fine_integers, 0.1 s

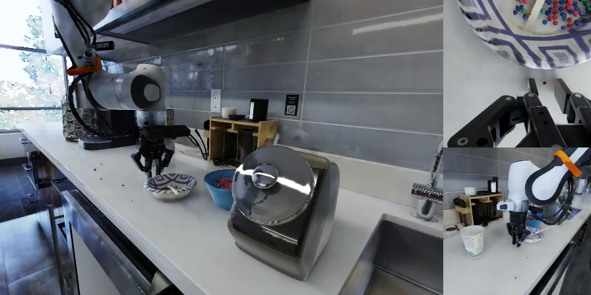R 504 75 16, 0 0 -100, -94 35 0, 27. Camera -6 -442 280, 86 46 -22, 48 -88 3
50449,7474,1619,17916,-25762,14,2660

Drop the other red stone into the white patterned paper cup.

50311,7540,1898,17965,-25753,50,2691
